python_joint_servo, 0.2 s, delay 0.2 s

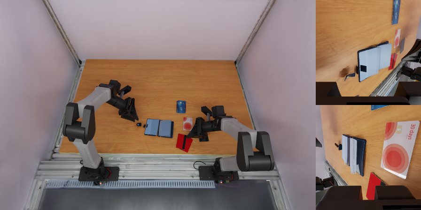R joints 1 81 32 -28 -52 10, 180 -164 48, 12 79 -60, 2 -61 -79, 0. L joints -10 107 74 -56 47 -2, 265 130 90, -12 -72 -69, -10 -68 73, 31. Camera -141 14 947, 50 -1 -86, -1 -100 1
right.servo_j([0.019, 1.420, 0.565, -0.495, -0.909, 0.167])
right.gripper.move(0.000)
left.servo_j([-0.181, 1.864, 1.285, -0.978, 0.815, -0.037])
left.gripper.move(0.031)

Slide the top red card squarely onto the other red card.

right.servo_j([0.162, 1.427, 0.453, -0.278, -0.804, 0.460])
left.servo_j([-0.181, 1.864, 1.285, -0.978, 0.817, -0.028])
left.gripper.move(0.030)
